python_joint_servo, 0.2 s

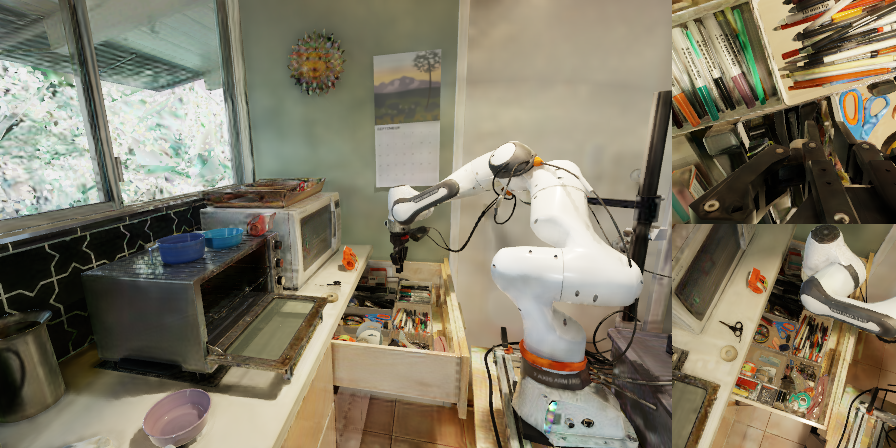R joints 82 -47 -122 -97 -45 119 -13, 422 -516 244, -1 -1 -100, 21 98 -1, 18. Camera 198 756 737, 35 -91 -22, -93 -35 -4
arm.servo_j([1.437, -0.815, -2.122, -1.693, -0.779, 2.072, -0.234])
arm.gripper.move(0.018)

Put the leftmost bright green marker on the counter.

arm.servo_j([1.485, -0.991, -2.199, -1.525, -0.873, 2.049, -0.504])
